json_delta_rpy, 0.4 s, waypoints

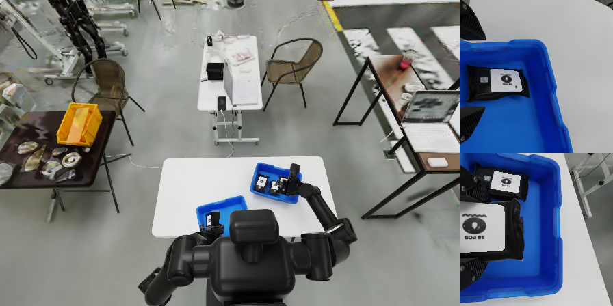R 510 -271 166, 46 0 -89, -27 -95 -14, 59. L 275 183 139, 53 20 -82, 6 -98 -20, 84. Camera -133 47 1540, 55 1 -84, -3 -100 -2

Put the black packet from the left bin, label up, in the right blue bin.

{"right": {"position": {"x": 16.4, "y": -39.1, "z": -24.3}, "rotation": {"roll": -10.5, "pitch": 1.2, "yaw": -2.9}, "grip": 0.17}, "left": {"position": {"x": 1.3, "y": -0.7, "z": 0.6}, "rotation": {"roll": 0.1, "pitch": -0.2, "yaw": 0.1}, "grip": 0.80}}
